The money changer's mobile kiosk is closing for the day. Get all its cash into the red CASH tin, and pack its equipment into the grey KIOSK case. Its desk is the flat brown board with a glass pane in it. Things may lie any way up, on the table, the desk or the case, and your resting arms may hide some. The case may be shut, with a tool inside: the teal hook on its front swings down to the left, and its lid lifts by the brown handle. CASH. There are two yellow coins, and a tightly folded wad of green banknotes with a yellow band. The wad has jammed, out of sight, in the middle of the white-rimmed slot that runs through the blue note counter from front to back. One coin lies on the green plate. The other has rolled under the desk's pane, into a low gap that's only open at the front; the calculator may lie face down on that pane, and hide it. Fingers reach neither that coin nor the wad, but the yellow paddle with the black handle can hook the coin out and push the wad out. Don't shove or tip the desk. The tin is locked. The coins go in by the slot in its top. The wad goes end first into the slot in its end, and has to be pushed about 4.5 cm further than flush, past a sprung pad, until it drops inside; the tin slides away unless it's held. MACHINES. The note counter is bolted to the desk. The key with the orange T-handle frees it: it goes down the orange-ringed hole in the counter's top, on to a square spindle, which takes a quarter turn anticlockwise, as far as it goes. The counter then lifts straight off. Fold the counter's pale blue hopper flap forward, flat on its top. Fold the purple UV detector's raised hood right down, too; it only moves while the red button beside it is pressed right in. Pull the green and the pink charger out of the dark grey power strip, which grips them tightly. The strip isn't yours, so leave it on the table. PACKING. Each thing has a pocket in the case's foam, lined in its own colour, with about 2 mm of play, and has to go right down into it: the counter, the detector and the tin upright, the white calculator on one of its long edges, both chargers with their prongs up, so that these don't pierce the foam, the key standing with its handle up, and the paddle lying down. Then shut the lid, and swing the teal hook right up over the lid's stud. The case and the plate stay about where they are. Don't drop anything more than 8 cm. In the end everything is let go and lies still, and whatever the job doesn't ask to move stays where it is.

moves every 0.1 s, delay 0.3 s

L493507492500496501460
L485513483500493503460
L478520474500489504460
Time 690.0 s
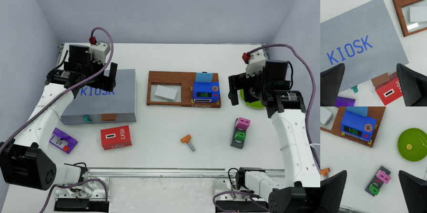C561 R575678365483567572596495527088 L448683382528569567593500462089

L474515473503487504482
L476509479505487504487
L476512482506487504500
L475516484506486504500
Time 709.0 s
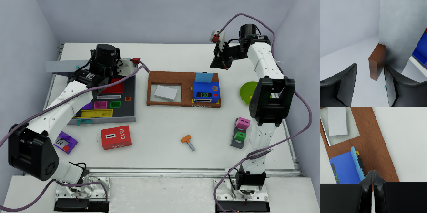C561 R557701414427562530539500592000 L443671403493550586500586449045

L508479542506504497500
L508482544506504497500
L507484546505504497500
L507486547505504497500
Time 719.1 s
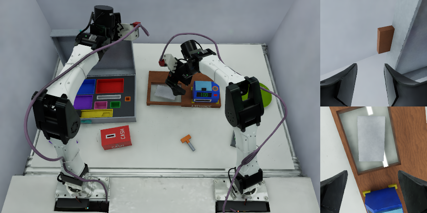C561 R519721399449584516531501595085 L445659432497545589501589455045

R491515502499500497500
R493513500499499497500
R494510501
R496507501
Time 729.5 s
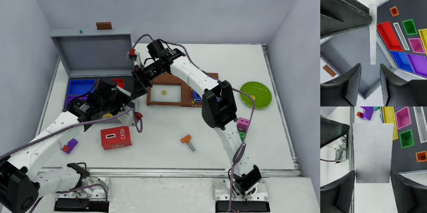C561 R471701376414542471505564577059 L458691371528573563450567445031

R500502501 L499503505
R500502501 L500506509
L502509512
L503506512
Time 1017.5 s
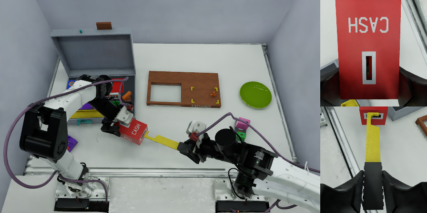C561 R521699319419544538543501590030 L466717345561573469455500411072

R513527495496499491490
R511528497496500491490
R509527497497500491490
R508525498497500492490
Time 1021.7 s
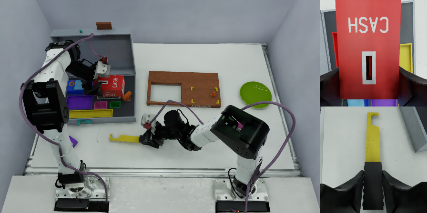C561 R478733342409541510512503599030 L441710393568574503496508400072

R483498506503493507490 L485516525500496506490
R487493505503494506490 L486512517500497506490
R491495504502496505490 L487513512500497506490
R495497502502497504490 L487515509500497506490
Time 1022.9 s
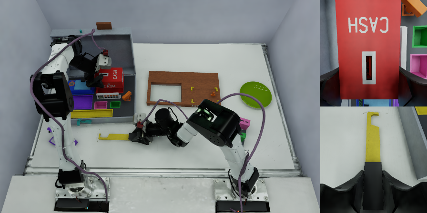C561 R469739347405532504504500600030 L439718406567574507500509400072

R501503499 L489514500498498505490
R501503499 L489513500498498505490
R501503499 L489513500498498505490
R502503499 L490513500498498505490
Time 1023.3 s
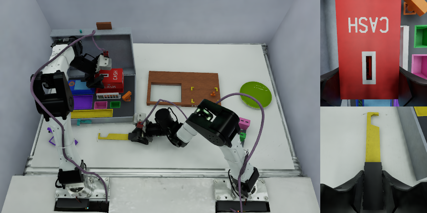C561 R469739347405532504504500600030 L439719406567574507500509400072

R502503499 L492510500499499504490
R502503499 L496506500
R502503499
R502503499
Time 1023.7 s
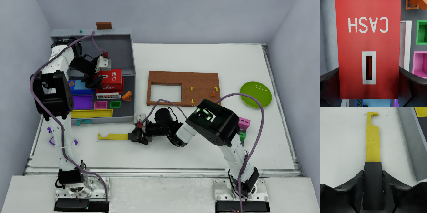C561 R469739347405532503503500600030 L437722406564577506502507400072

R502503499 L501498500
R502503499 L501498499
R502503499 L502498499
R502503499 L502498499
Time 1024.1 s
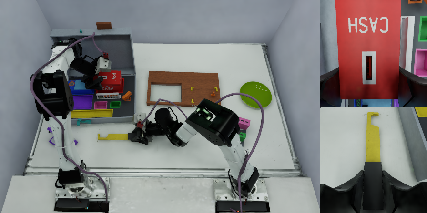C561 R469739347405532502503500600030 L436723407563578506502507400072

R502503499 L501497500
R502503499 L501497500
R502503500 L501497500
R502503500 L501497501
R502503499 L502499502
R502503499 L504502504
R502503499 L503504504
R502503500 L503506504
R502503500 L502507503
R501503499 L502509502
R501503499 L502509500
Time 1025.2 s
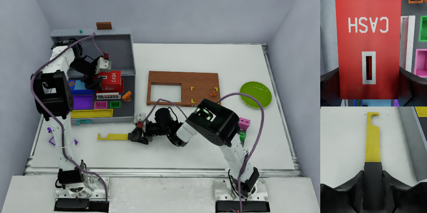C561 R469739347405532502502500600030 L436723407563578507502508400072

R502503500 L502509500
R501502500 L503508499
R501502499 L503507499
R501502499 L505507498
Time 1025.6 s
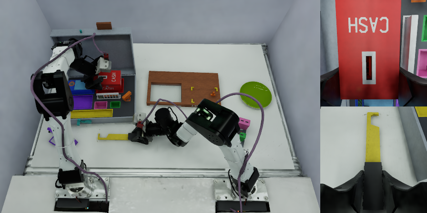C561 R469739347405532502502500600030 L436724407562578508502509400072

R501502500 L506505497
R501502500 L506504497
R501502500 L507502497
L507499499
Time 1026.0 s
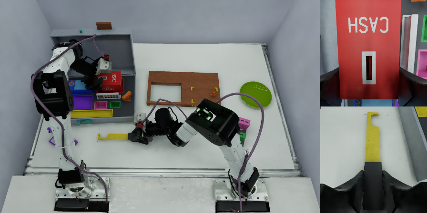C561 R469739347405532502502500600030 L436725407563578507502508400072

L507498500
L505498501500501499490
L503500501499500498490
L502502501498500497490
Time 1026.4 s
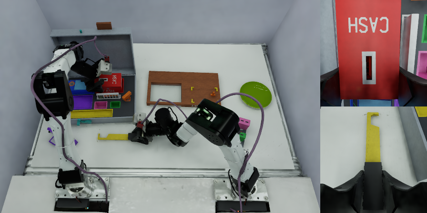C561 R469739347405532502502500600030 L436727406563578507502507400072

L501505502497501496490
L501508502496501495490
L503507502496501495490
L502509501497501495490
L502510502497501495490
L502510502497502495490
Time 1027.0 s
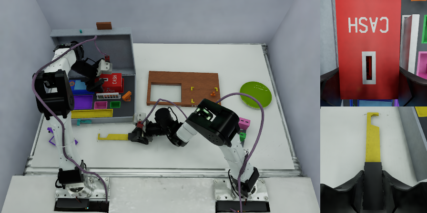C561 R469739347405532502502500600030 L436727407563577505503504400072

L502510502498502496490
L503510501499502496490
L503510500499502497490
L502510501500502497490
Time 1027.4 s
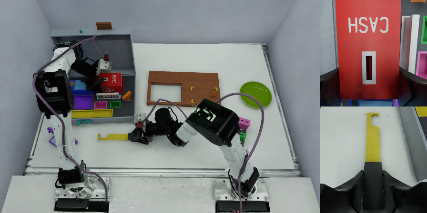C561 R469739347405532502502500600030 L436727407565576503503502400072

L502510501500502497490
L502510501500502497490
L503510500
L502510500
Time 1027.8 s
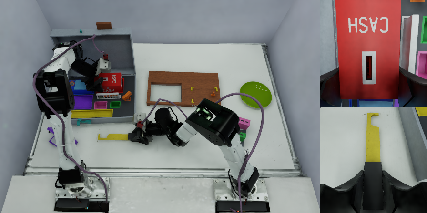C561 R469739347405532502502500600030 L436727407566575503503502400072

L501508500
L498504500
L496504499499500504490
L496504499499500503490
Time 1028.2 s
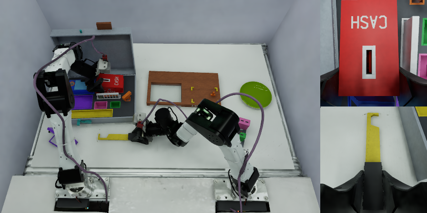C561 R469739347405532502502500600030 L437729407569572502502501400072

L496504499499500503490
L496503500499500503490
L496503500499500503490
L496503500499500503490
L496503499500500503490
L497503500
L497502500
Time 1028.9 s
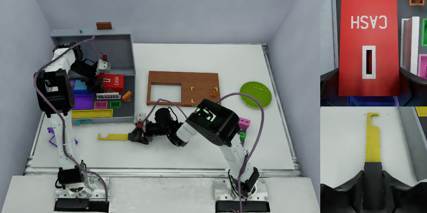C561 R469739347405532502502500600030 L437729407569572502502501400072

L497498500
L498493500
L498488500
L498483500500500501490
L499478500
L498473500
L500469500
L501465500501499498490
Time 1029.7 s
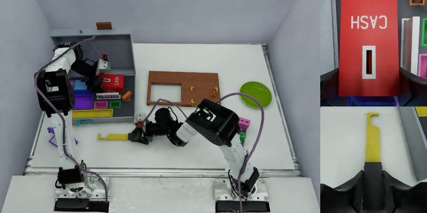C561 R469739347405532502502500600030 L437729407568573501501500400072

L503468500504499493490
L505472500506499487490
L507475500509499483490
L507475501510499480490
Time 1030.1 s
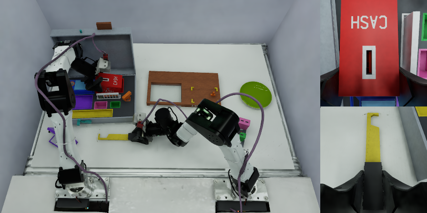C561 R469739347405532502502500600030 L435728407565576500500499400072

L508474501510499483490
L508477501508500487490
L509480500506500490490
L509482500504500492490
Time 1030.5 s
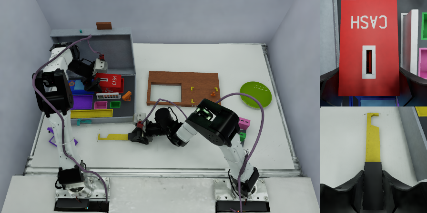C561 R469739347405532502502500600030 L435728407572569503501503400072

L509482500504499492490
L509482500504499492490
L509482500504499492490
L509482500503499493490
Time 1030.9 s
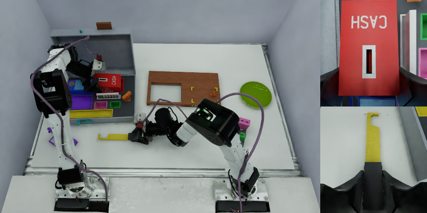C561 R469739347405532502502500600030 L435727407573568503500505400072

L509482500503499493490
L509482500503499493490
L508482500503499494490
L507483502503499495490
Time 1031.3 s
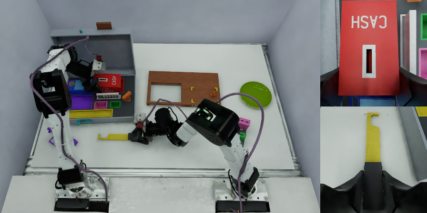C561 R469739347405532502502500600030 L435727407574567504500506400072

L505483502502499496490
L504484502502500497490
L503485502502500497490
L502486502
